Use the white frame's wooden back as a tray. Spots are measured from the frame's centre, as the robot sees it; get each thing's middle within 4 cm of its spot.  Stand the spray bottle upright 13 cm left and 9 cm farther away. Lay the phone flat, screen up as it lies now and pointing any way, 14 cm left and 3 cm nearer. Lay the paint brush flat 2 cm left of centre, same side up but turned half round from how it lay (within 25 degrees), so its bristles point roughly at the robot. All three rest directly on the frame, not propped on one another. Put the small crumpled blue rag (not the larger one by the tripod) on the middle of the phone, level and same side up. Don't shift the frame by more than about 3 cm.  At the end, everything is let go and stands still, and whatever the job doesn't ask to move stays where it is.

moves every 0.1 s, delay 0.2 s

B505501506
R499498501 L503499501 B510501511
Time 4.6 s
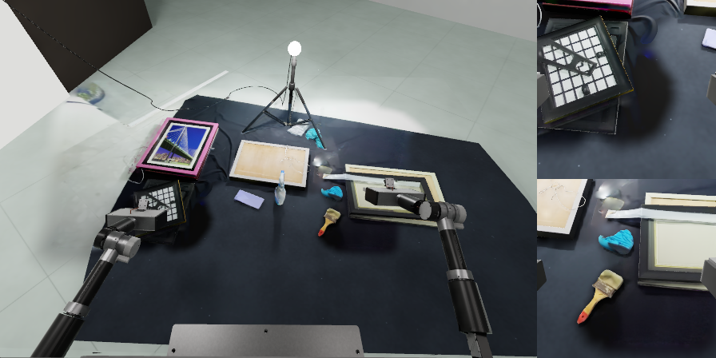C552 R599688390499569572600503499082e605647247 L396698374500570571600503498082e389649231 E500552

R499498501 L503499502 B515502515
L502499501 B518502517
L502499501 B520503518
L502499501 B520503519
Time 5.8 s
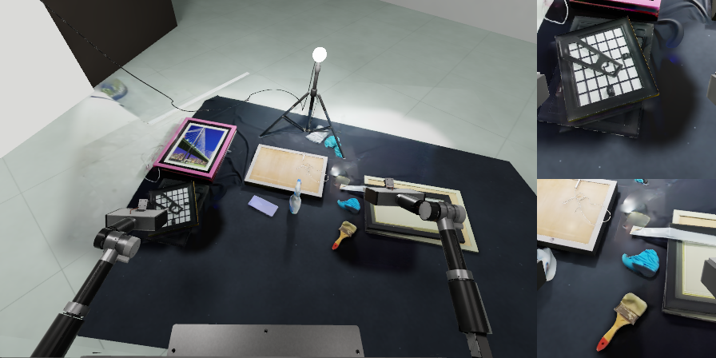C552 R602692389499569572600503499082e608651246 L398701373500570571600503498082e392653230 E500552

B520502519
B520502519
B520503519
B519503519
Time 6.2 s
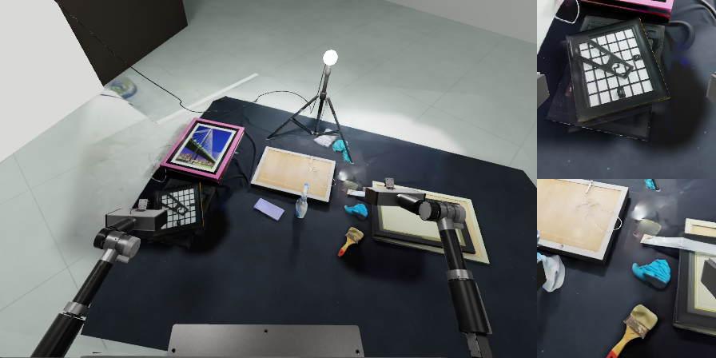C551 R599691390499569572600503499082e605650247 L396701373500570571600503498082e389652230 E500552

B519503519
B519503519
B520503519
B520503519
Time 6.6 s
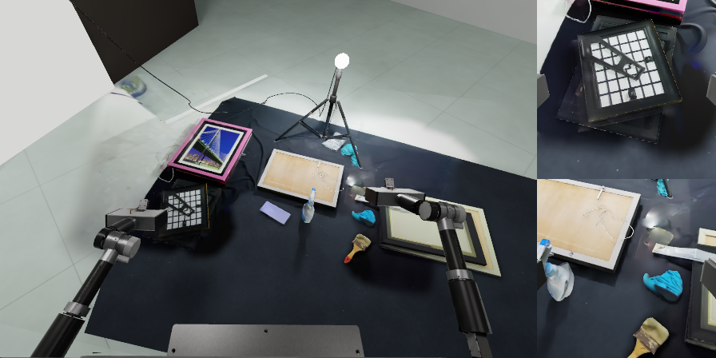C552 R600694388499569572600503499082e606653245 L397703371500570571600503498082e390654228 E500552

B520503519
B520503519
B520503519
B520503518
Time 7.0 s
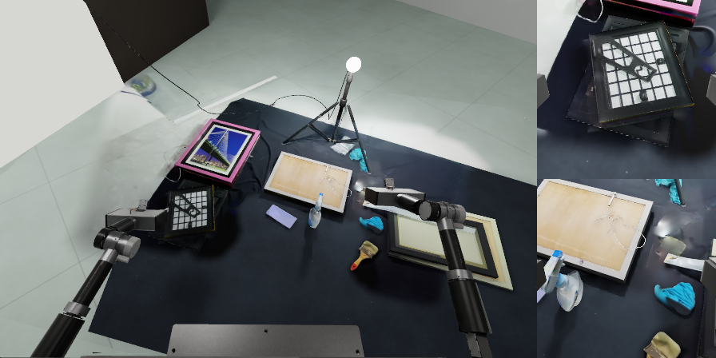C552 R602693387499569572600503498082e608652244 L399702371500570571600503497082e392654228 E500552

B520503518
B520502518
B519502519
B519502519
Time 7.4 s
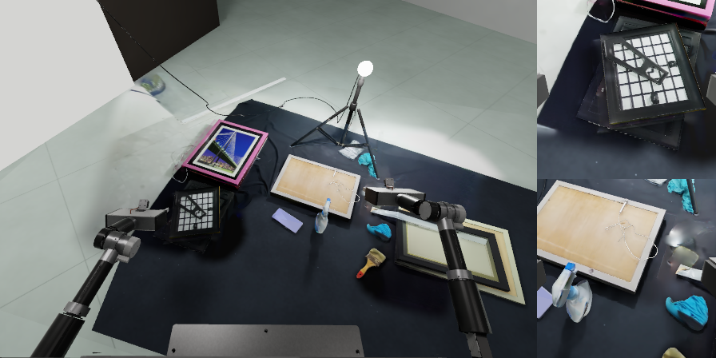C552 R599696393498569572600503499082e605655250 L396705376499570571600503498082e389656233 E500552

B519503519
B520503519
B520503519
B520503519
